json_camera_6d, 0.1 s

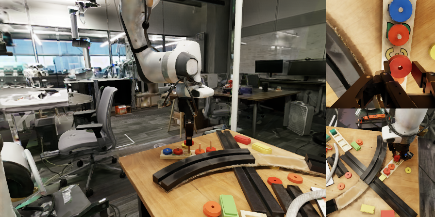R 95 118 664, 2 97 22, 9 -23 97, 35. Camera 338, -3 -97 -23
{"arm": {"position": [0.095, 0.118, 0.664], "rotation": [-0.996, 0.004, 0.090, 0.087, -0.226, 0.970], "gripper": 0.035}}

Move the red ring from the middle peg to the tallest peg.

{"arm": {"position": [0.108, 0.098, 0.658], "rotation": [-0.996, 0.004, 0.089, 0.086, -0.235, 0.968], "gripper": 0.025}}
